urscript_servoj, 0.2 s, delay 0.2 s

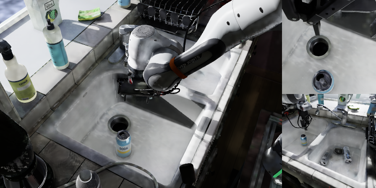R joints 12 14 -2 -119 -1 138 75, 595 100 10, 9 1 -100, -90 -42 -9, 85. Camera 248 707 847, 31 -58 -75, -88 -47 0
servoj([0.2087, 0.2379, -0.0433, -2.0804, -0.0228, 2.4108, 1.3148])
rq_move(7)

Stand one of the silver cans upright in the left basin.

servoj([0.0415, 0.0282, -0.0970, -2.2514, -0.0586, 2.4411, 0.5052])
rq_move(27)
